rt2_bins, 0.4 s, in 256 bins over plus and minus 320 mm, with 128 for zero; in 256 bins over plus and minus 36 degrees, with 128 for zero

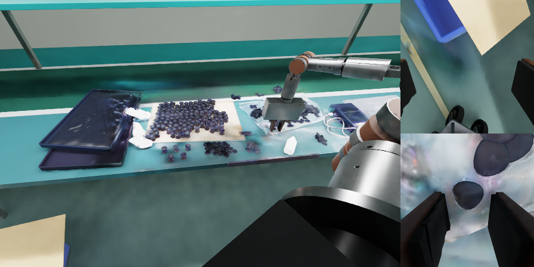R 461 -697 19, 0 0 -100, -59 -81 0, 27. L 563 459 -34, 24 2 -97, 64 -76 15, 72. Base. Head -35 43. Camera 138 -45 582, 59 -43 -68, -58 -81 0

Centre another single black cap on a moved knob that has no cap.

0 127 128 129 127 129 128 204 128 128 128 128 128 128 1 128 128 128 128 128
